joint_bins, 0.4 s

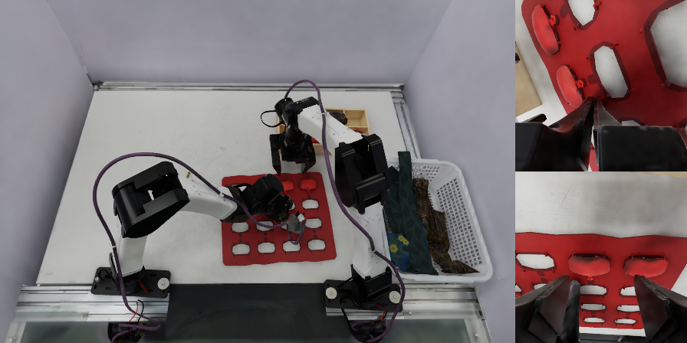R joints 27 125 101 -63 0 19, 349 -111 53, 5 4 -100, 14 -99 -3, 65. L joints -60 112 55 12 -3 64, 272 -77 17, 40 -59 -70, -69 30 -65, 0. Camera -184 -25 944, 51 1 -86, 5 -100 1

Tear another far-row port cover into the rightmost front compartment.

132 130 126 131 128 132 205 128 128 128 128 128 128 0
